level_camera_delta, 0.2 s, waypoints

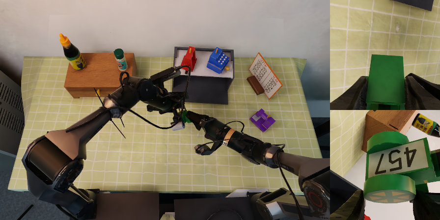R 88 703 287, -74 27 62, -48 -85 -21, 42. L 33 683 313, 50 86 13, 85 -51 9, 30. Camera 861, -1 91 40, 100 1 0

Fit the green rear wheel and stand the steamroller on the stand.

R502502498500502499458 L498502502500500503470
